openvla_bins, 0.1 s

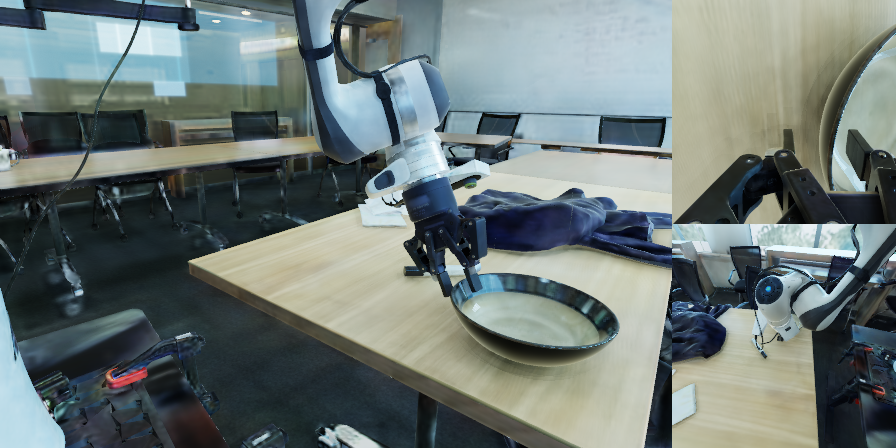R 189 95 613, 32 94 -8, 60 -27 -75, 46. Camera 321, 0 -96 -29

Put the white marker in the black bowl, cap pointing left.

125 117 132 132 134 133 129
